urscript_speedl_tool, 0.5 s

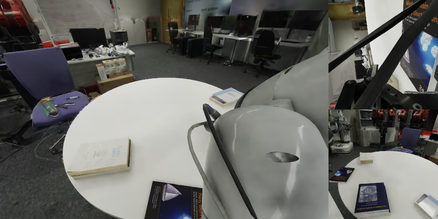R 31 481 73, -5 26 96, -9 96 -27, 87. Camera 562, -2 60 80, 100 3 0

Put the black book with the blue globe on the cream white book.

speedl(in_tool([0.002, 0.047, 0.011, -0.01, 0.00, 0.00]), a=5)
rq_move(1)
